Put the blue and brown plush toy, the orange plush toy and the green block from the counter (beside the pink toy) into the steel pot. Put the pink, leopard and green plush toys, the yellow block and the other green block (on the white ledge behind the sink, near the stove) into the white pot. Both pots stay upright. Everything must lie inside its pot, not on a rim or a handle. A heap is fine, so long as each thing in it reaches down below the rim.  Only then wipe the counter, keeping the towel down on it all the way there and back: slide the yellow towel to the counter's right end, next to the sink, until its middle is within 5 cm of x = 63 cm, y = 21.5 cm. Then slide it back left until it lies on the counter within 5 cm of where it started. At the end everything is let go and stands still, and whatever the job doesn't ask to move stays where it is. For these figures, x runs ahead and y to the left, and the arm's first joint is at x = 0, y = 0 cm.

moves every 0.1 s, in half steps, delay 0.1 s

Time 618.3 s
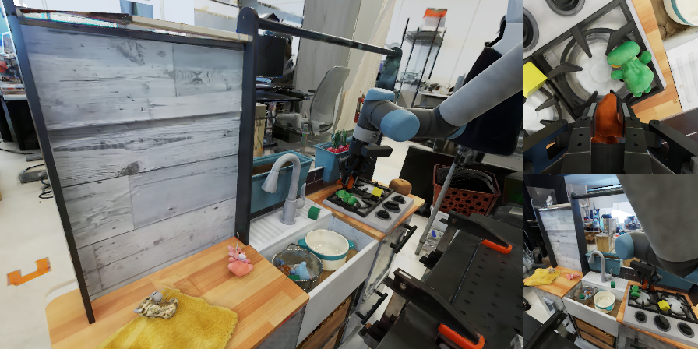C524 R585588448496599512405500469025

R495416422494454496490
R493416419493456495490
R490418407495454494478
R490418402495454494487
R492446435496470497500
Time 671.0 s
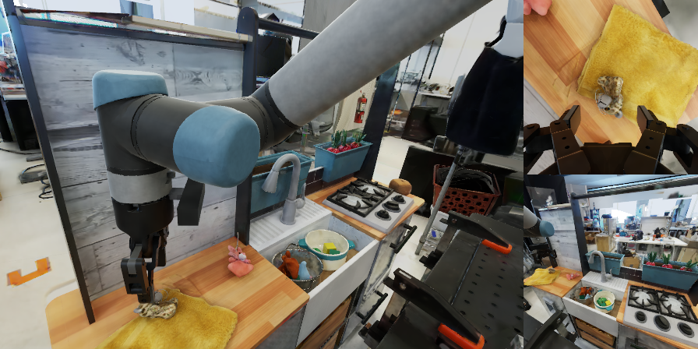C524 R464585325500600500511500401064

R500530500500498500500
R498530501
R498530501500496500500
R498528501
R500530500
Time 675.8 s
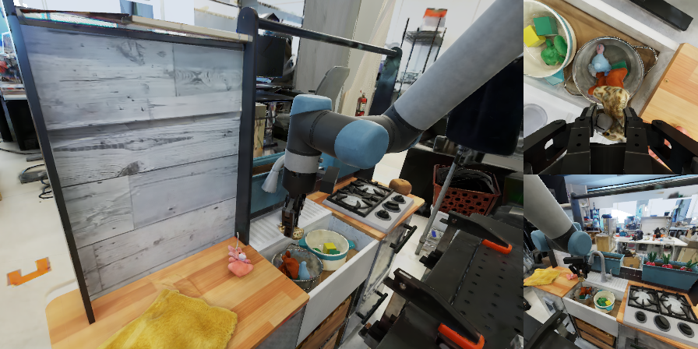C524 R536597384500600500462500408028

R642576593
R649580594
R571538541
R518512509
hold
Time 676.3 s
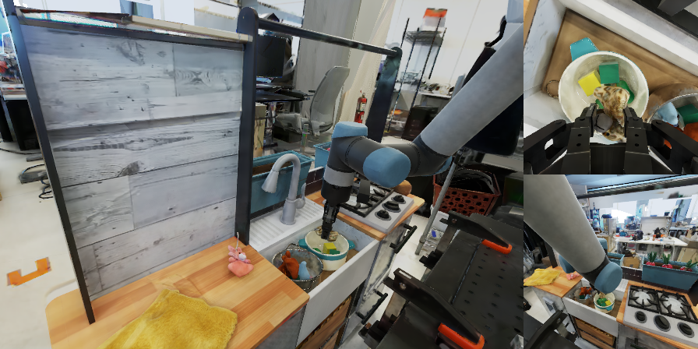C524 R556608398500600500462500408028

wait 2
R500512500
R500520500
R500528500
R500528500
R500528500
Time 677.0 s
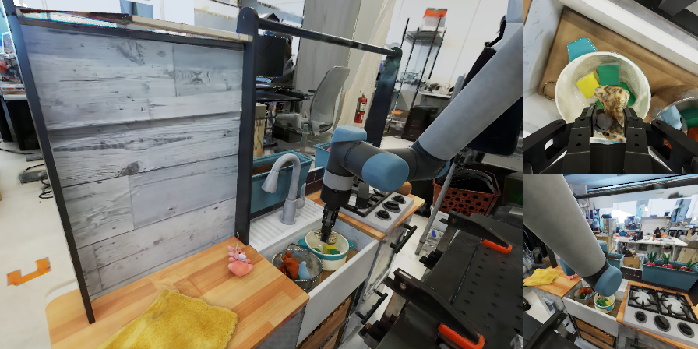C524 R556612398500600500462500407028

R500528500
R500528500
R500528500
R500524500
R500522500
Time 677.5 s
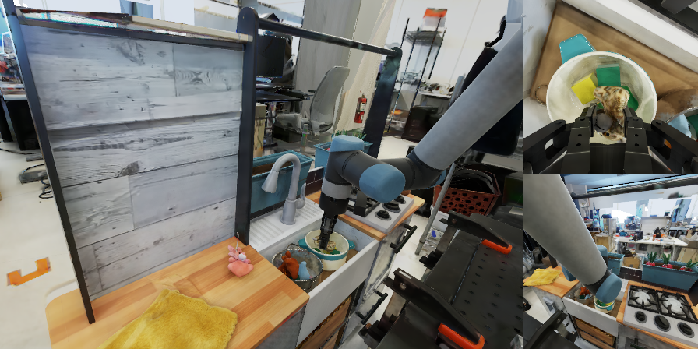C524 R556617398500600500462500407028

R500518500
R500516500
R501510502499498498514
R499506503499498498514
R500500500500500500514
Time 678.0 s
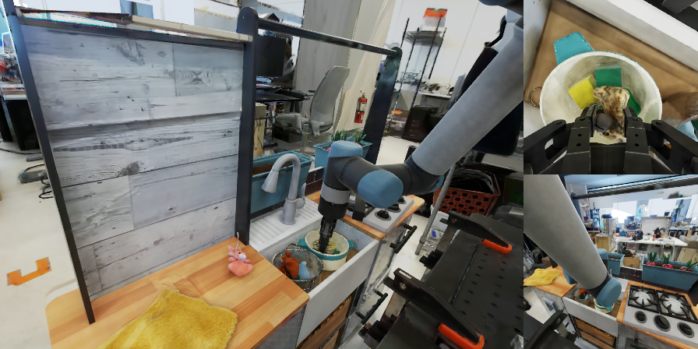C524 R556620398500600500462500407030

R499500498500500500509
R499488498
R498474501
R500452500
R500438500
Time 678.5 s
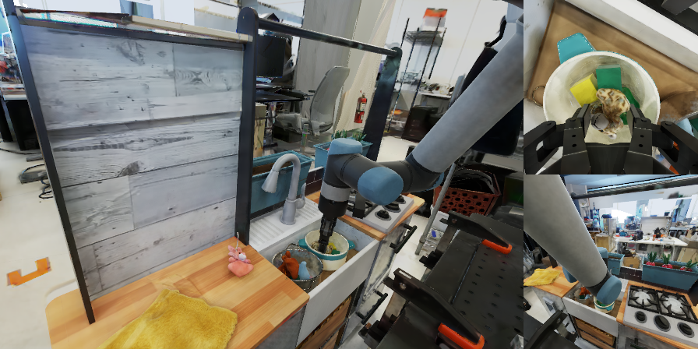C524 R556617398500600500463500407042

R490426480500516500526
R482424460500534500526
R475422441500546500525
R474422439500546500513
R473420435500546500500
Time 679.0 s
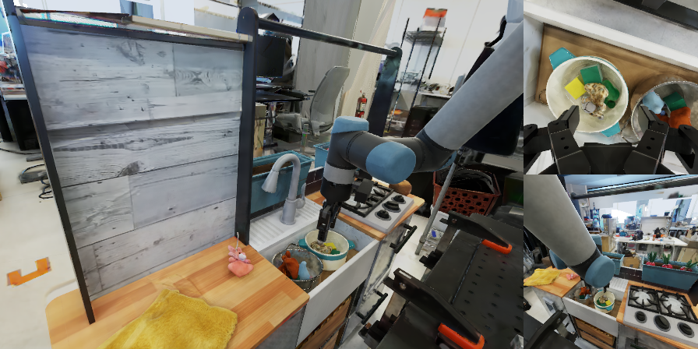C524 R553600389500600499442500419068

R471420432500546500500
R470422426500546500500
R468422422500546500500
R467422418500546500500
R466422417500546500500
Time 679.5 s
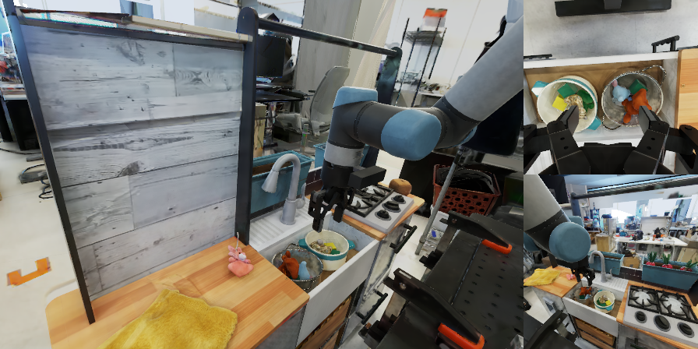C524 R547585375500600499419500442068

R475450445501528502500
R489476477501512502500
hold
hold
hold
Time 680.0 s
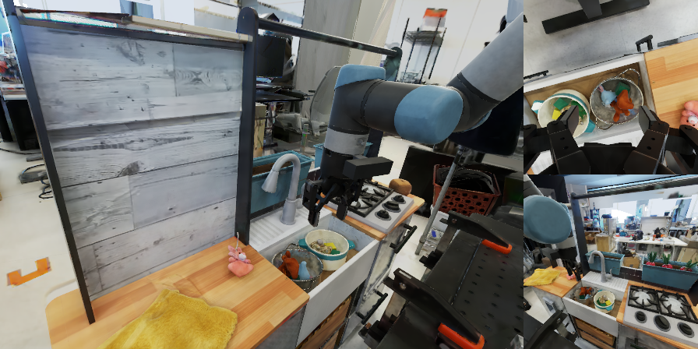C524 R543577366500600499411499455068

R480504501
R428516504500502500500
R360534502500506500500
R308550490499508498500
R292558471499508498500
R312556459499506498500
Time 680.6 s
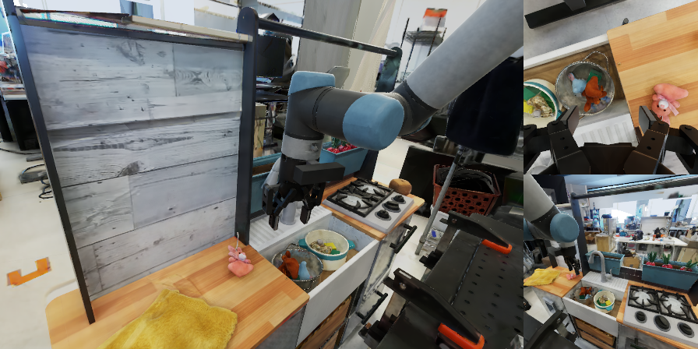C524 R513584365500600499409500459068

R371542461
R440524478
R486508494
R500504500
hold
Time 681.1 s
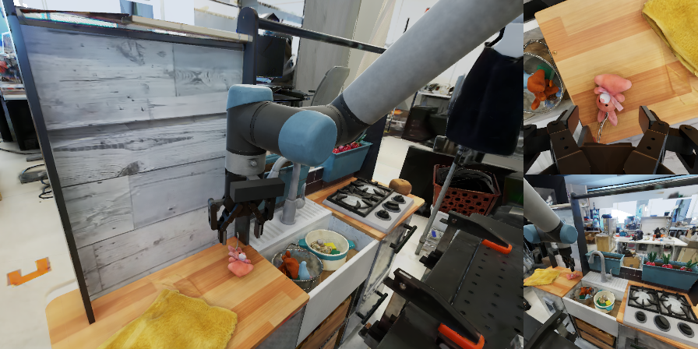C524 R497589360500600499408500460068

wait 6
R500510500
R500522500
R500530500
R498530501
R498528501501498502500
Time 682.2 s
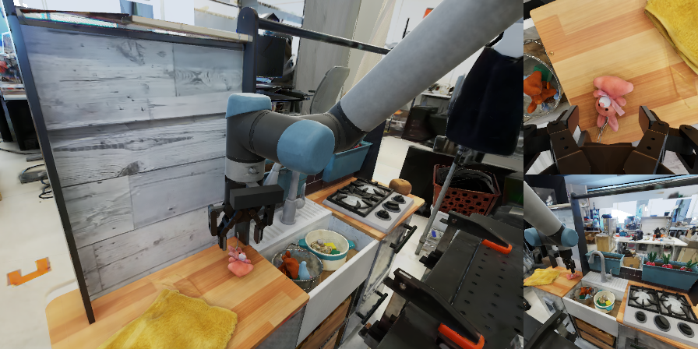C524 R497594360500600499408500460068

R496528502
R498528501
R500530500
R500530500
R498528501
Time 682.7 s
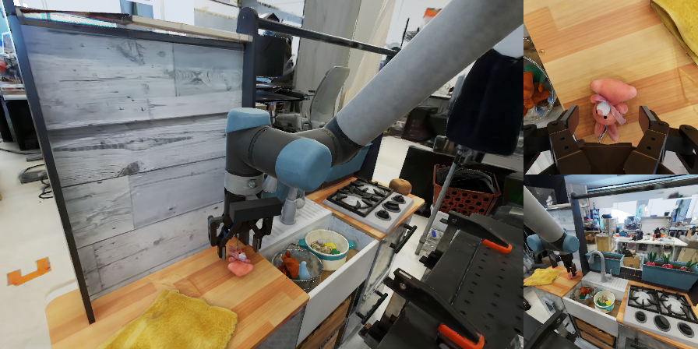C524 R497600360500600499409500460068

R498524501
R500520500
R500514500
R498510501
R498504501500498500460
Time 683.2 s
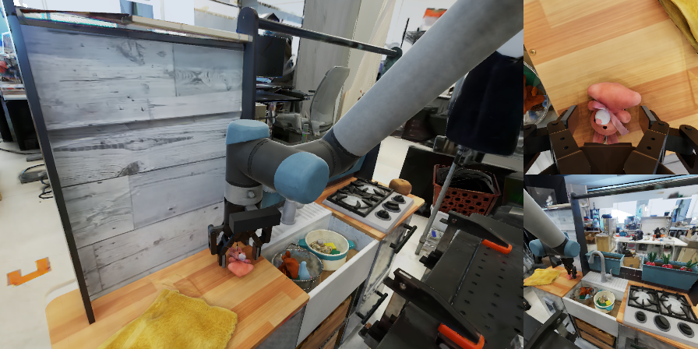C524 R497604360500600499409500460068

R498502501500498500460
R498498501500500500460
R498498501502500499460
R500496500502500499463
R500496500500500500467
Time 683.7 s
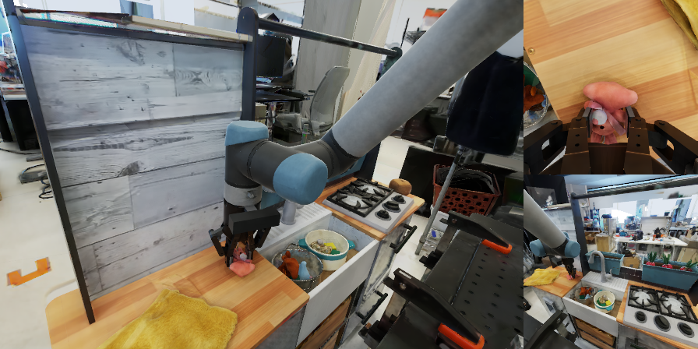C524 R497605360501600500409500459033

R500494500500500500467
R498492501500500500467
R498482501
R498474501
R498462501
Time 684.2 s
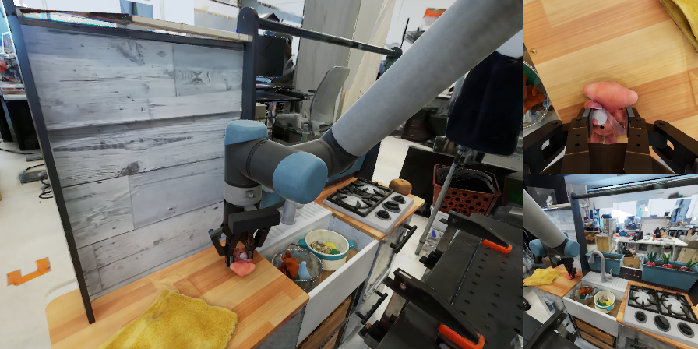C524 R497603360501600499409501459033

R498458501
R518448500503484505490
R537442502503468510490
R556438501504456513490
R558436505504456513490
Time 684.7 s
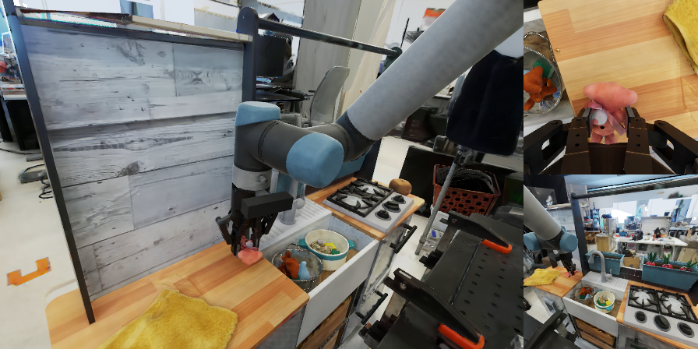C524 R502593360496600500416497445033

R566438503506456513490
R569436504504456513490
R546458502504472509490
R519478502503490505490
R499494503
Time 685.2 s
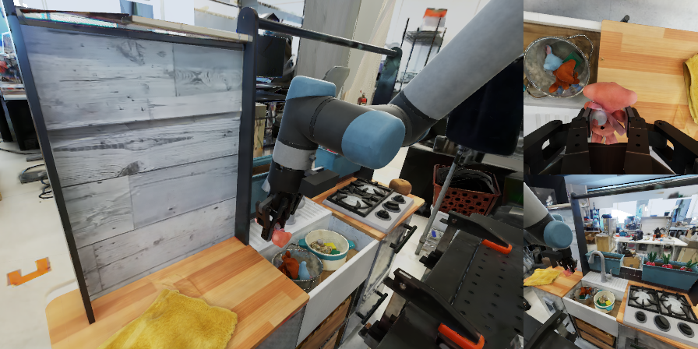C524 R513583361488599502434493425033

R501496502
R501496502
R501496502
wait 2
R501500502500498500490
R505502506498494501490
R512508514498488501490
R519514524496484502490
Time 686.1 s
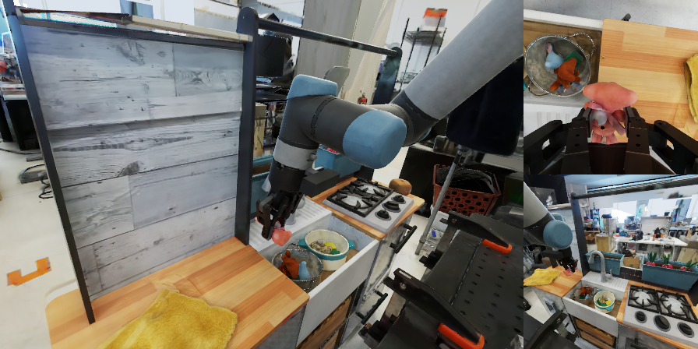C524 R514583362487599501436493424033

R525520532496478502490
R532524538497474504490
R538528541497468504490
R543532546496466506490
R548534548496462506490
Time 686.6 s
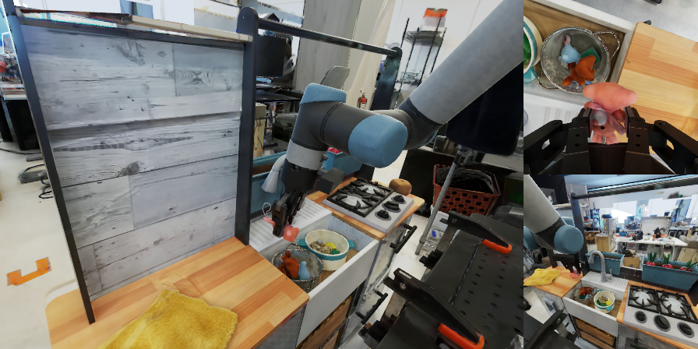C524 R521587370485599496453490412033

R552536550497460508490
R555536553498458510490
R558538554499458512490
R561538552500456513490
R562538550501456515490
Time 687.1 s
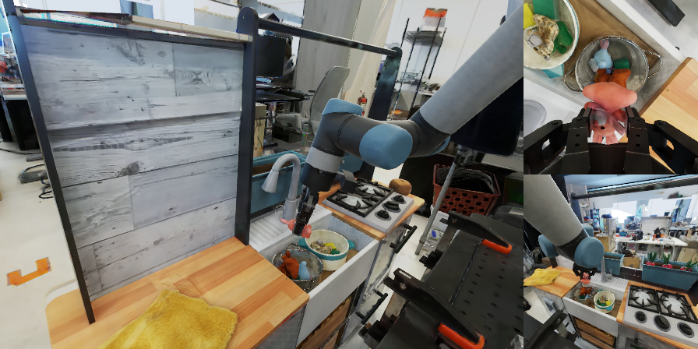C524 R534594382479597490485487402033

R564538549502458517490
R563536547503460516490
R561534543505462515490
R558532541505464515490
R555530535505466515490
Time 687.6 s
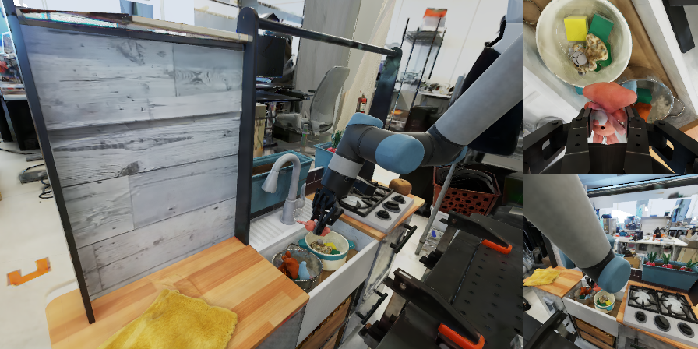C524 R548601393471594485518490402032

R553528532507470514490
R547524528506474513490
R540522523506478513490
R533520517504482509490
R525516510504486507490
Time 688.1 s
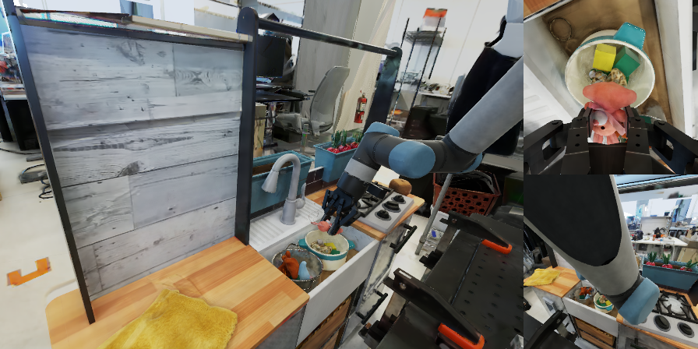C524 R558605399464592484537498407032

R514512506502492504490
R505508502
R502508499
R502506499
R502506499
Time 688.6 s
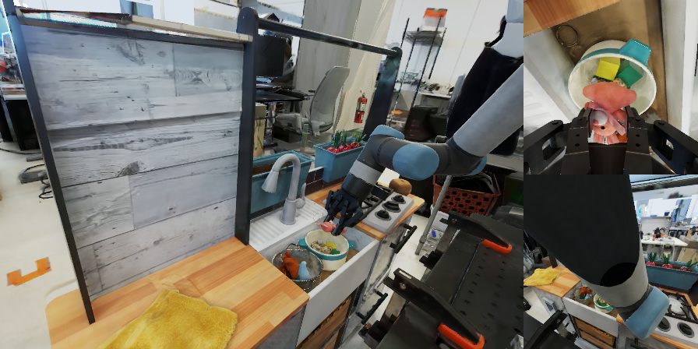C524 R560606400463592484541500409032

hold
hold
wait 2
R498512501
R498522501
R496532502
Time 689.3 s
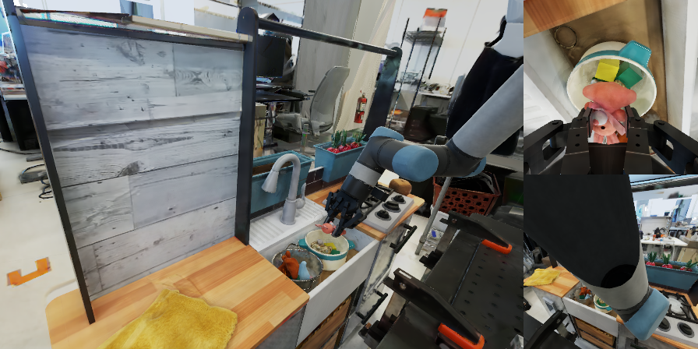C524 R560608400463591483541500409032

R496530502
R496532502
R496530500
R497528499
R497522499
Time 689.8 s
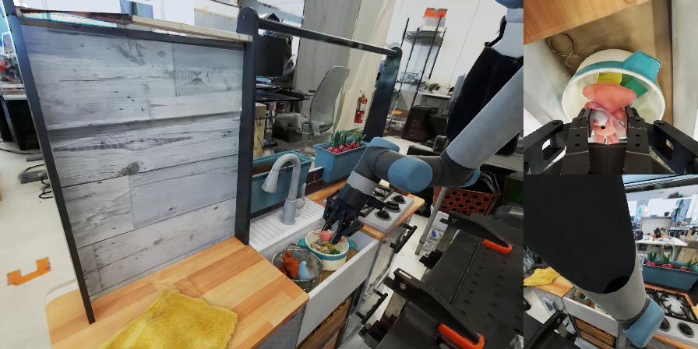C524 R559615401463591483541500409032

R497516499
R497512499
R497506499500500500515
R497504499500500500515
R497500499500500500515
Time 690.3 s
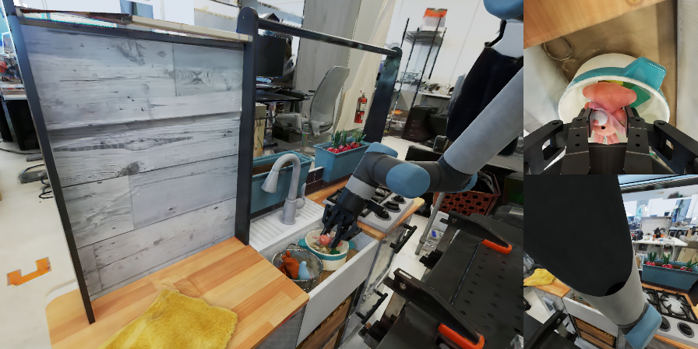C524 R559618401463591483541500409037

R497500499500500500510
R497486499
R497472499
R497458499
R498454501
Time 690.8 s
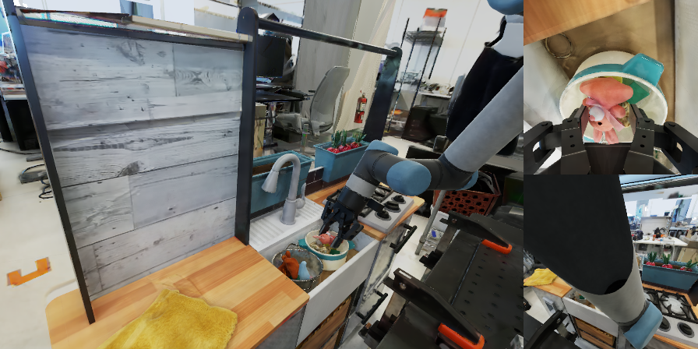C524 R559614400463591483541499409047

R496448482505508487500
R492444461509516473500
R487440442513522463469
R487438437513524463469
R490458458508516476470
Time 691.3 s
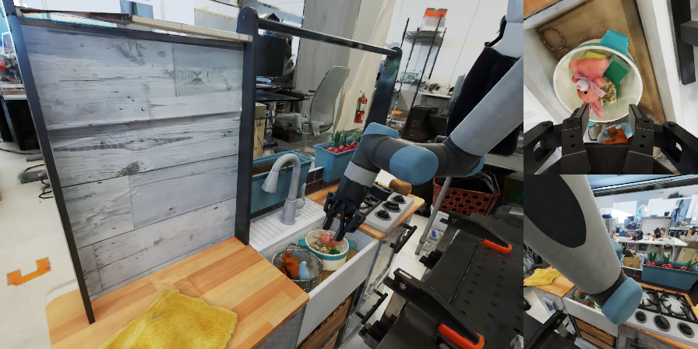C524 R558603392480598492530498405031

R497478484504506489485
R499494503
R498496501
hold
hold
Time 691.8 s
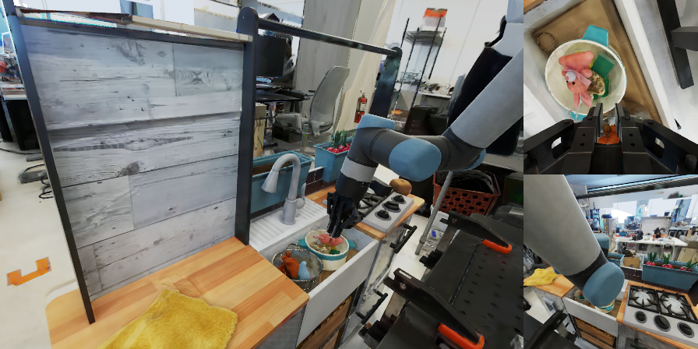C524 R557601390484599494527498404016

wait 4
R488498495
R454498478499502498500
R403496452499504494500
R353494423499504489500
R321494390498506487500
R302494361500506487500
